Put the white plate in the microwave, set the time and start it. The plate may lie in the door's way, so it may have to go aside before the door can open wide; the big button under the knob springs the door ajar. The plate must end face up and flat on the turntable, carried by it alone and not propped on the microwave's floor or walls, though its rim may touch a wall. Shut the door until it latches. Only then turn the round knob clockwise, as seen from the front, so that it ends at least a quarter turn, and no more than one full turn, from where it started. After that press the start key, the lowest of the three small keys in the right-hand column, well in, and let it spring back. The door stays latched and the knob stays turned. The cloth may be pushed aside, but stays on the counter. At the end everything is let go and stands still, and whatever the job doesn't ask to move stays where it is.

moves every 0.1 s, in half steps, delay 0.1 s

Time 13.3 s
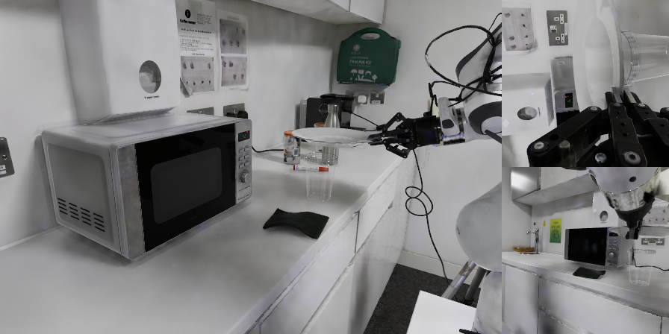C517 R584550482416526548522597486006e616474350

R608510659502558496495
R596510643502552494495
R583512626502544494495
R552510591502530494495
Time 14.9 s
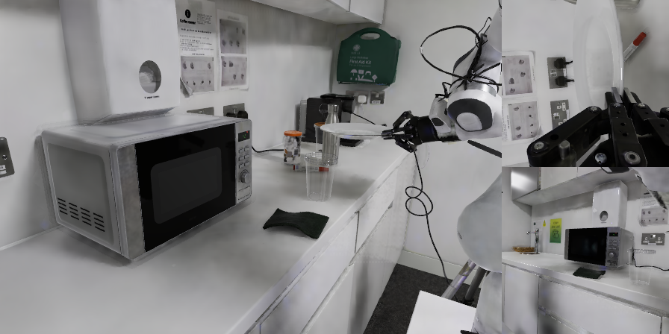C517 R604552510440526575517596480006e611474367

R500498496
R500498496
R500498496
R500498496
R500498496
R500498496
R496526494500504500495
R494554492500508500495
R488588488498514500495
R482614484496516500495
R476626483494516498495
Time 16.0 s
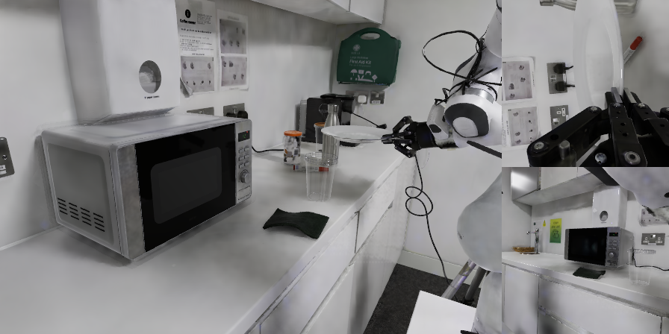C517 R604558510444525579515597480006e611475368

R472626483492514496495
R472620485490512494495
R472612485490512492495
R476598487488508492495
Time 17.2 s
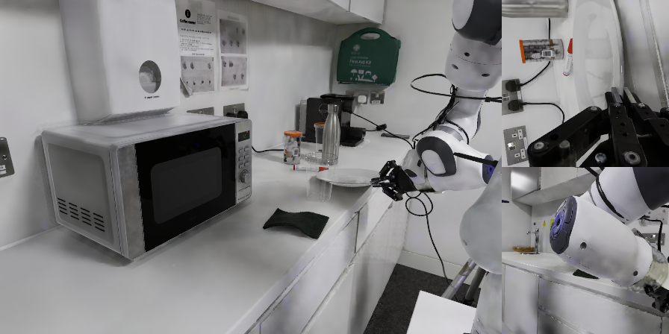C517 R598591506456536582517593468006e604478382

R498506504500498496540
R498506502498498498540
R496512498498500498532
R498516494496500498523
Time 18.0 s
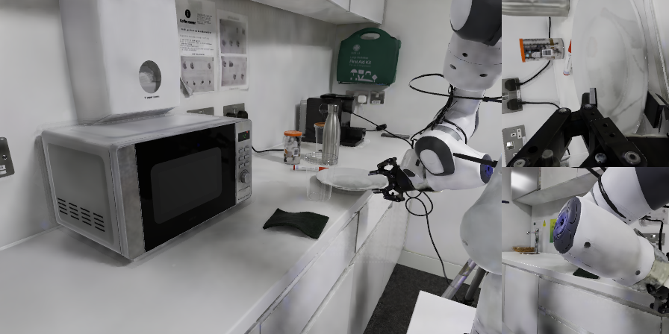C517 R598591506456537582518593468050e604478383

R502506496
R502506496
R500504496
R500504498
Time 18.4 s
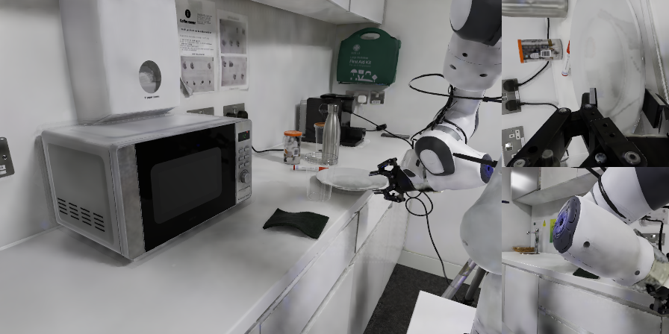C517 R598591506456537582518593468050e604478383

hold
R513498474
R525496451
R526476425500492500500
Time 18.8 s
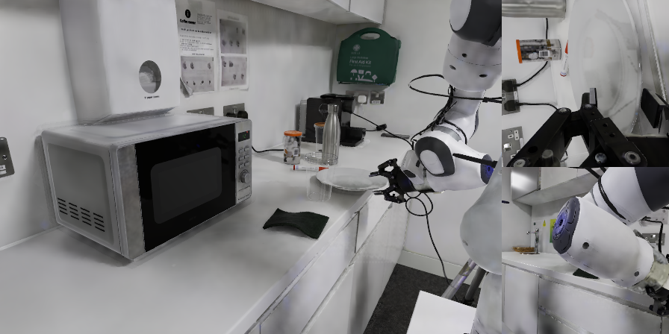C517 R599593505457538581519592466050e604478381

R521452405500486500500
R481414393500472500500
R445388386498462502500
R395394379498454502482
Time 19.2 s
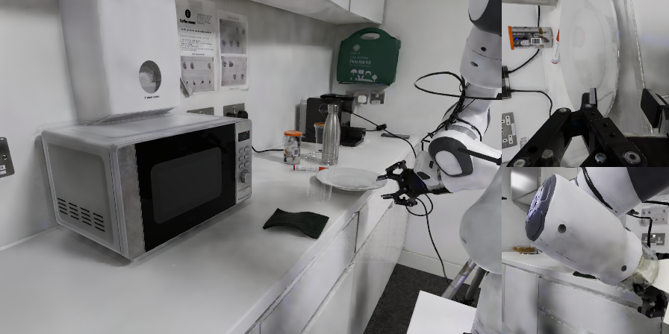C517 R599589494448542574526591467050e608475372

R363410372498452502482
R340436364496450502472
R330456361496450500482
R328468367494454498474
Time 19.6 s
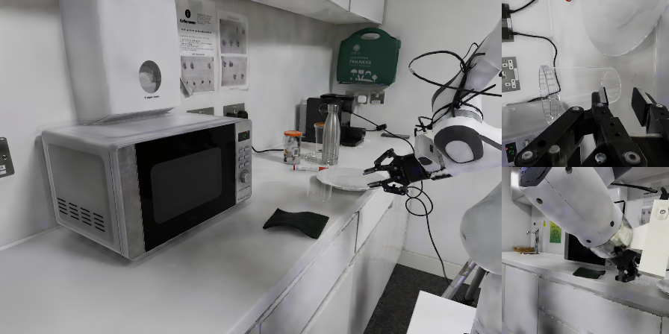C517 R578578478431543558534590474025e613474354

R329474377494456498481
R327480401494466496485
R326488423494474496495
R323498455494488494500
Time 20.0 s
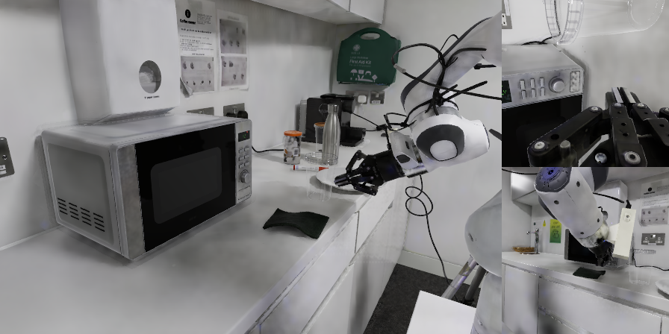C517 R555576464422545544540589480002e614474347

R323506479494496494500
R332518509494502494500
R341530538494506494500
R360548564496508494500
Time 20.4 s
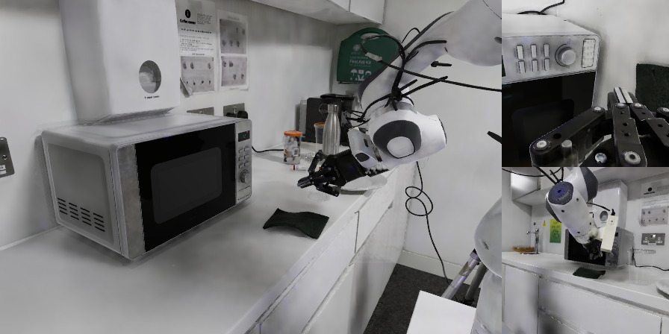C517 R529576458421548540543588479000e610474351

R374562581498510496500
R394568587498510496500
R406568587498510496500
R436550568500506496500
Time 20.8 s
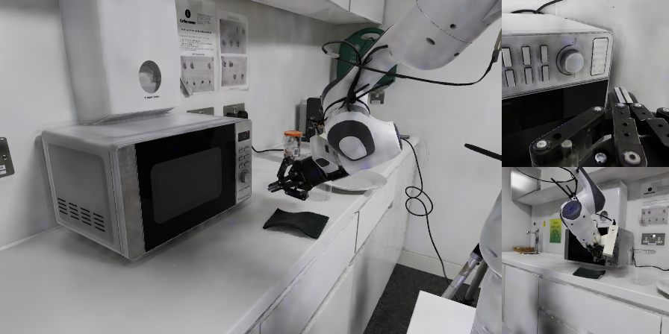C517 R511582465423549542543587477000e597474365

R459530547
R479512529
R489498520
R494490512
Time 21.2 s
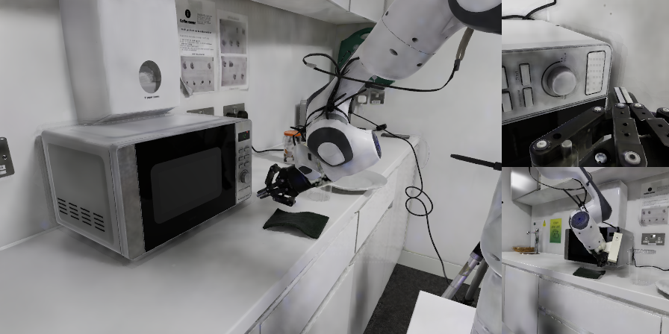C517 R505588471425551542544586476000e589477374

R496490510
R496492506
R498496504
hold
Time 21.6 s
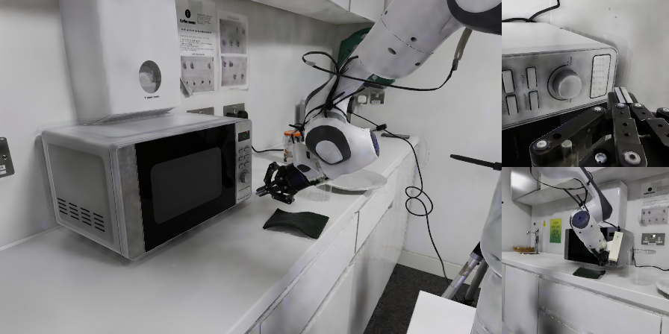C517 R504587472425550544544587476000e589477374

hold
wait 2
R484510516500504500500
R465516531
R451522539498506500500
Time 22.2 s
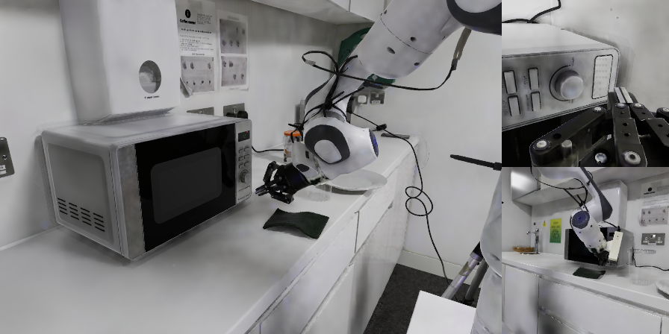C517 R504587473425550544543587476000e588477375

R445528545
R455524537
R467520529
R475512521
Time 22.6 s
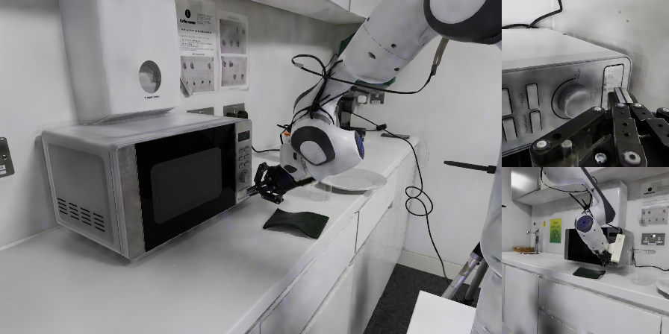C517 R497590478426550545543587474000e584480380

R480506515
R480500511
R474498513
R474496511
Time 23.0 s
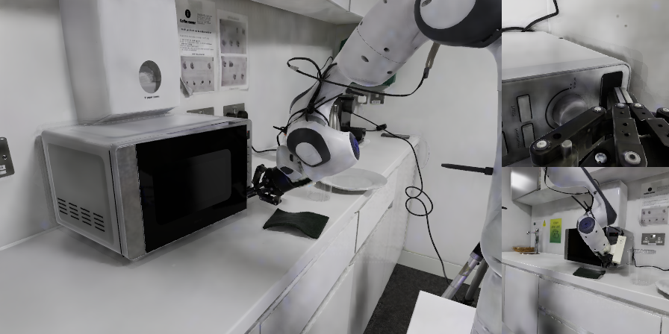C517 R497591479427551546544586473000e582481382

R474496511
R496484494
R517474476
R535448465504496502500
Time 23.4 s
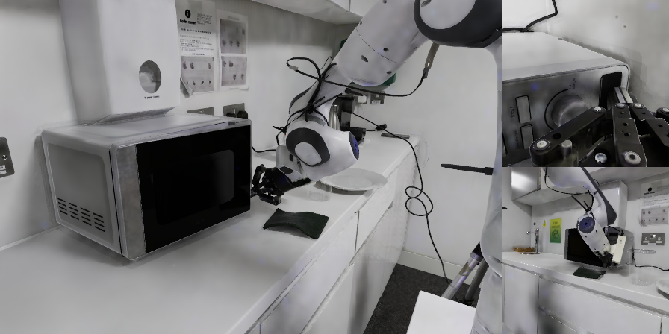C517 R497591479428551546544586473000e583480380

R551422451506492500500
R547376455512482494500
R539338461516472490500
R527332471516454490500
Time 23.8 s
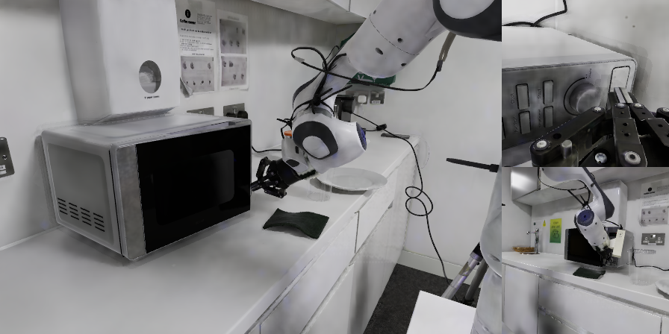C517 R501580477426552544549585482000e588477374

R523346475514440492500
R521386477508426492500
R525422481502420492500
R520446489498416490500
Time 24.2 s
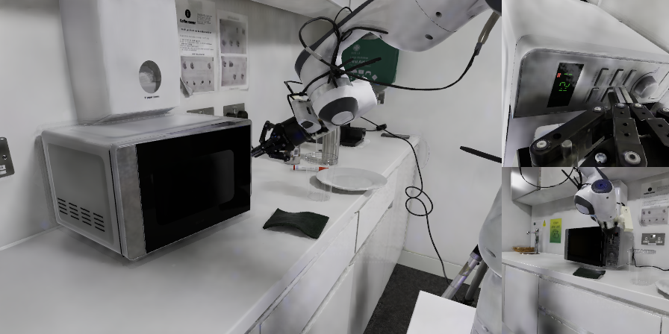C517 R502557476417551522554583510000e596475368

R510454496498416488500
R492466502498414488500
R478478505500414488500
R470492509500418490500
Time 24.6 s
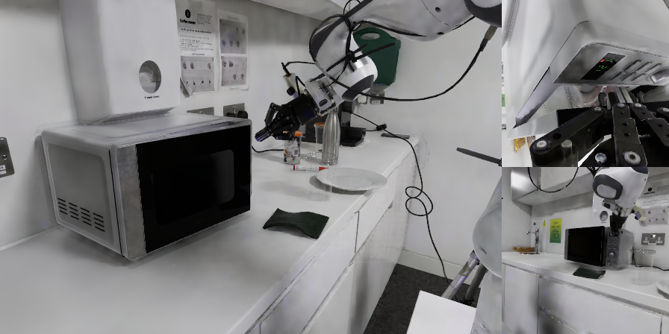C517 R503548475416553492549582531000e596476373

R470502511502422490500
R480512511500444490500
R494516510498466490500
R504518506496482492500
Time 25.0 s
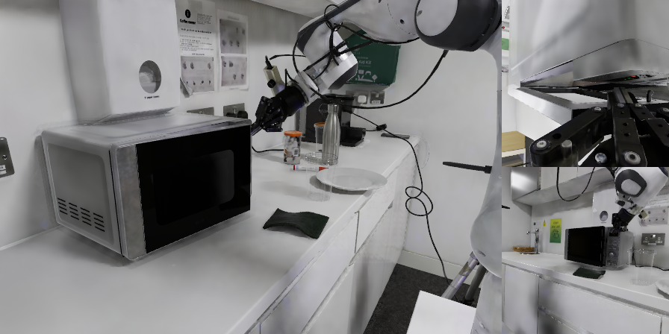C517 R497545476424555466536580549000e588482388

R512512498496488492500
R516508494496492492500
R516506492496494492500
R512506492496496494500
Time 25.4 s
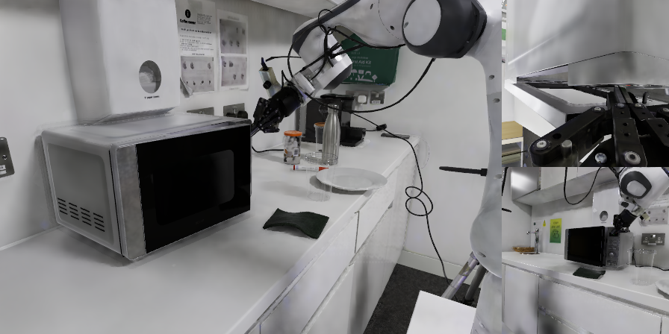C517 R497546477426556463535579550000e587484392

R508506494496498496500
R504506496
R500504498
hold
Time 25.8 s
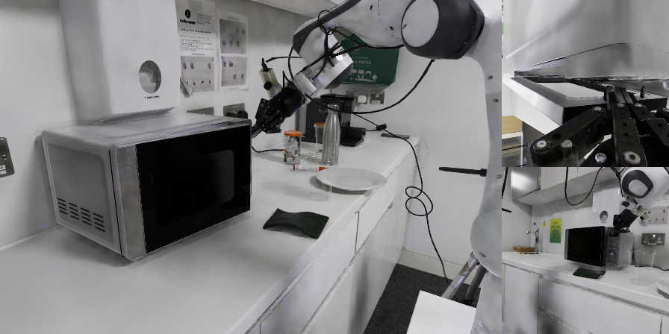C517 R499547476428557461535579550000e586484392

hold
hold
hold
hold
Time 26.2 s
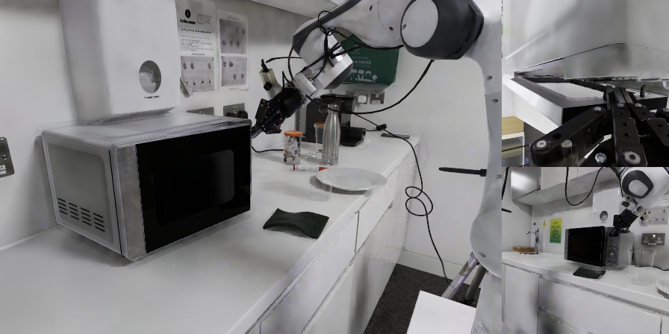C517 R499547476428557461536579549000e586484392

hold
R485500480
R473500459
R463500447
R462500441
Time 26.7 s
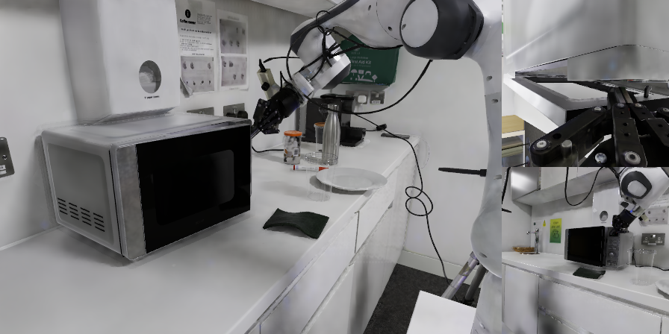C517 R496547473429557459536579549000e586484391

R467498447
R475498451502506502500
R479496457502508502500
R481498459502508502500
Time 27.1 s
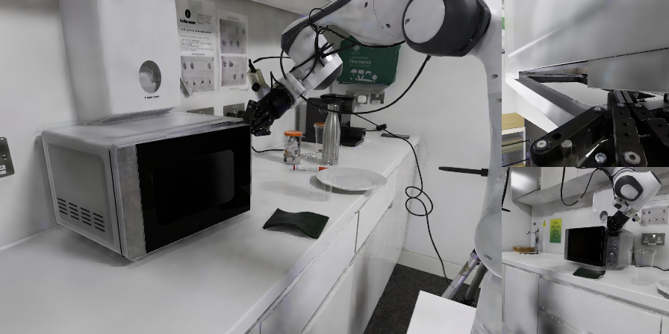C517 R491547468429558459536579550000e585483389

R501496456506506502500
R521496451510504504500
R544496437512504504500
R558498424516502504500
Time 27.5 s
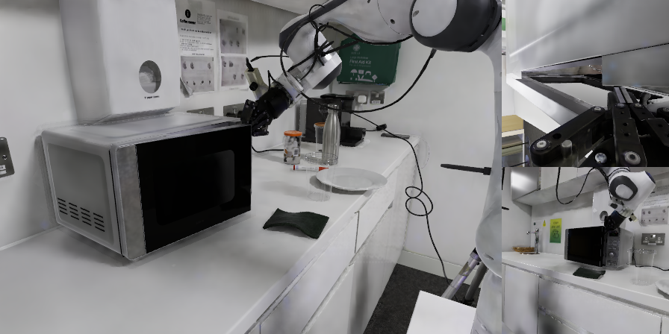C517 R490546464429558460536579550000e588480384

R579500398518502502500
R593500376520504503500
R600502355520504503500
R600504339520506503500
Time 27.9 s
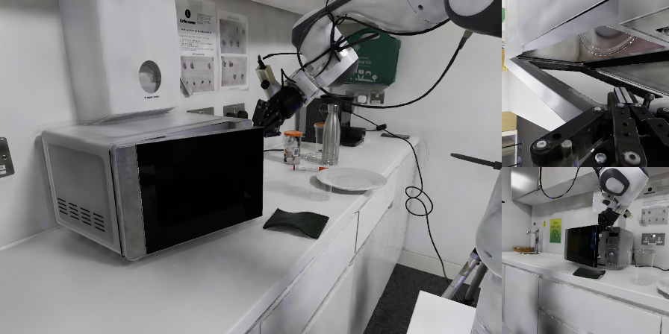C517 R499546454429560463537576553000e595476373

R595506327522506503500
R585508320522506503500
R571510314522502503500
R559510312522502503500
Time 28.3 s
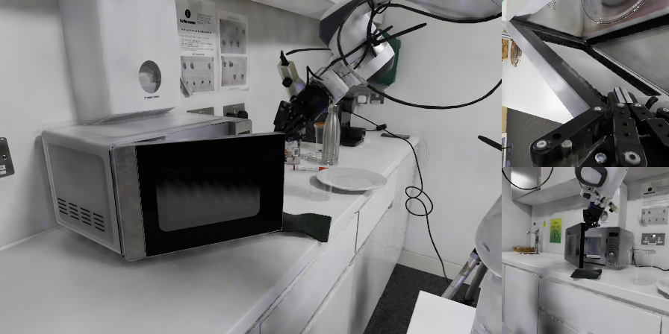C517 R512545431428562468537573558000e611475349

R545512313522500501500
R541516319522500499500
R531518327520500499500
R521518334520500501500
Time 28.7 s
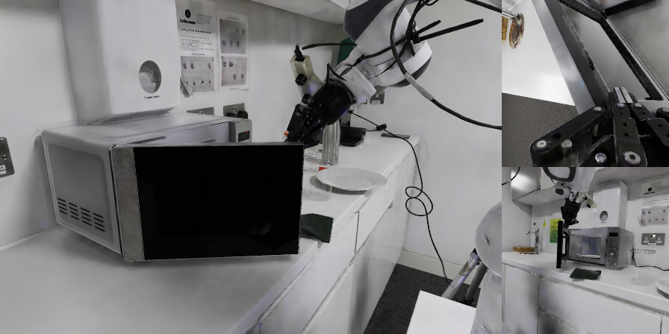C517 R515544408430564469534569564000e623480329

R508518352518500500500
R500516366518502502500
R493516386516502504500e553604393
R489516402514504504500e539598405
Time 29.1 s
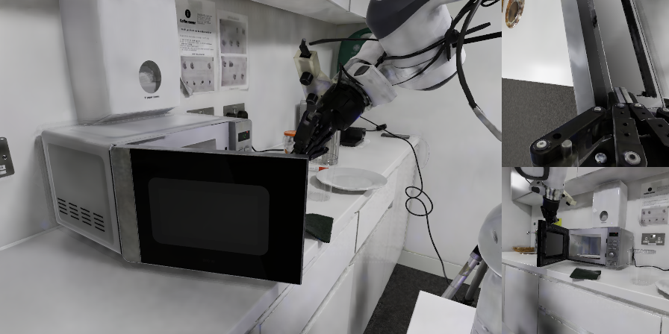C517 R514544383433568470532563571000e634493312

R496516440510506504500
R503516470508506504500
R523514525498516508500
R540512563490526510500
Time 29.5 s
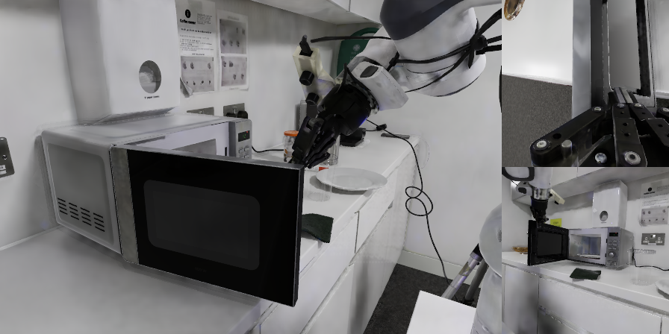C517 R513545375433569473532560573000e637501304

R565514610484540514500e449516457
R584516640480548515500e427506454
R604522659480554513500
R614526663482558514500
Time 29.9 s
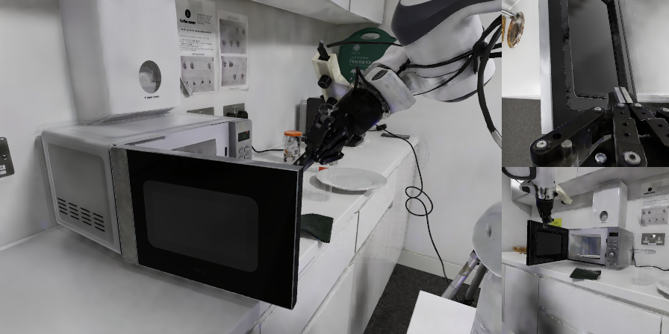C517 R523545392424562482543569558000e632501301

R618534663484558512500
R620540663484556512500e400452515
R619544667484558510500e399436539
R623548673484558508500
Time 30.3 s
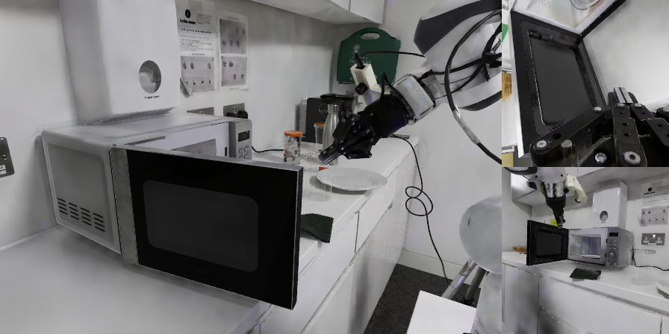C517 R539547415417556499552577537000e621497301

R621548675486560510500
R619544675486560512500
R617546669488560514514e447418615
R620552663490560514507e457422621
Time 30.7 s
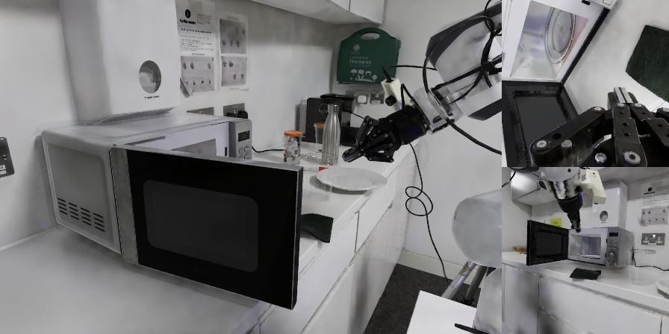C517 R555552435417553518556582516002e612489308

R624562655492562516511
R628570648494562516500
R628576638496562516516
R630580632498564516510
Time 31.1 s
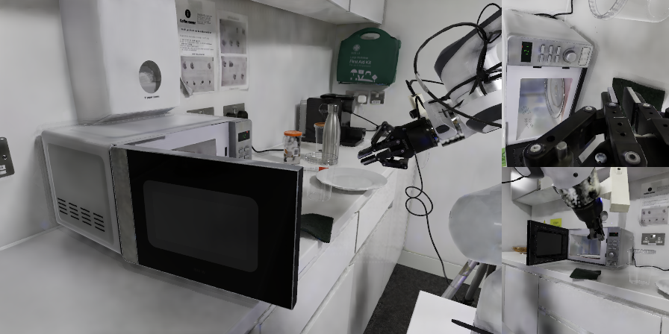C517 R571558457422547541549587494014e608481323

R631584626498564514518
R633588624498564514510
R635590620498564512519
R637590620496564512510
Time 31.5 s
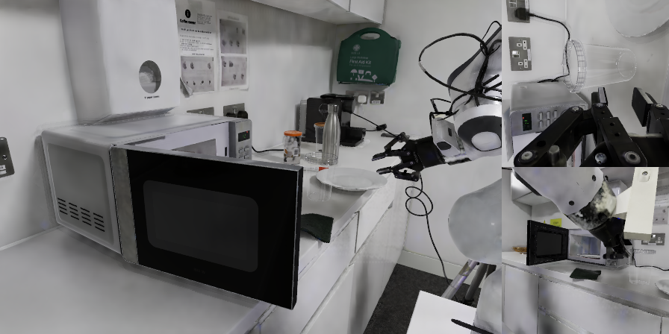C517 R588567474434540563534592478033e609475340

R623586605496556508514
R610578593496550506506
R576560562496534500505
R551542535498520496500
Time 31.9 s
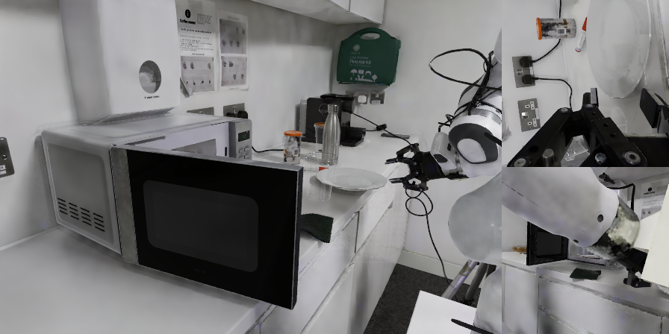C517 R604576489450536579519593469048e609473357

R532526513498510494500
R524514503500506494500
R520508497500506494500
R518508494500506494500
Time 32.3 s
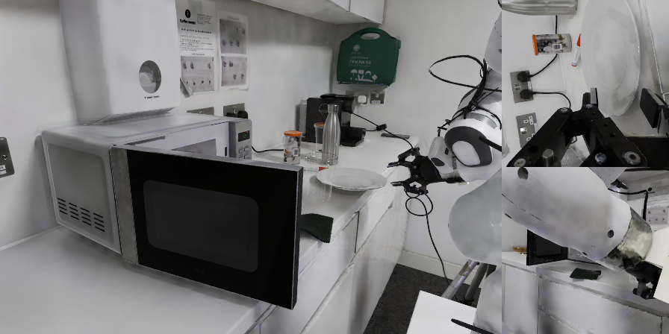C517 R607580493453536580517593468048e609474364

R514508494500504494500
R506506494
R500506494
R496504494
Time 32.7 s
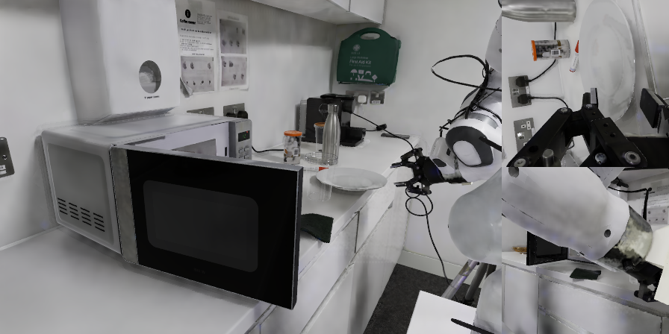C517 R609580493456537582518593468048e609474364

R494504494
R496502494
R498502496
hold
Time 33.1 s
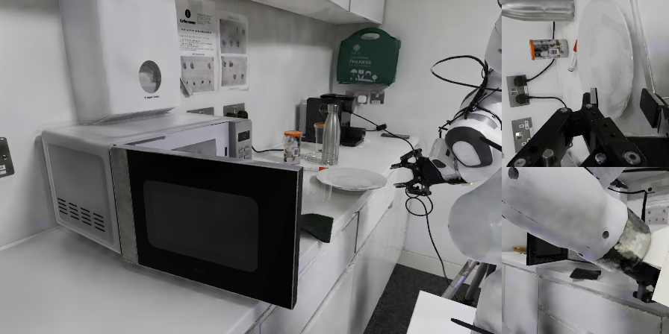C517 R609581492456538581519593467048e609474364

hold
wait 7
R488524512506500504500
R477552521512500506500
R467574537514500508494
